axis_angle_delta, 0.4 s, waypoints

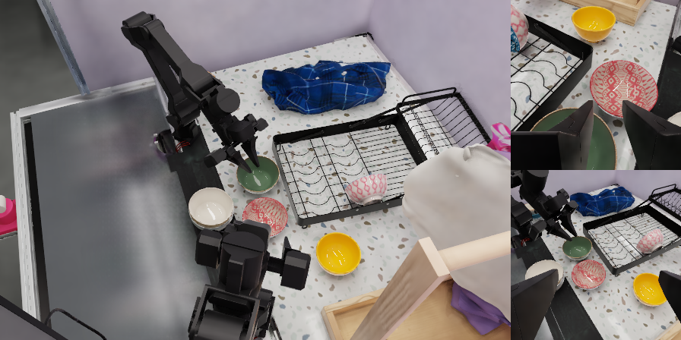R 35 -253 357, 50 70 -51, 82 -57 1, 83. L 118 30 154, 32 -73 -61, -90 -43 5, 23. Camera -89 -564 1065, 19 53 -83, 94 -34 0

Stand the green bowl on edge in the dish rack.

right position: 0.0 0.0 0.0; gripper: 8.3
left position: -3.7 4.0 -5.9; rotation: 0.16 -0.78 -0.61 27.3; gripper: 2.4
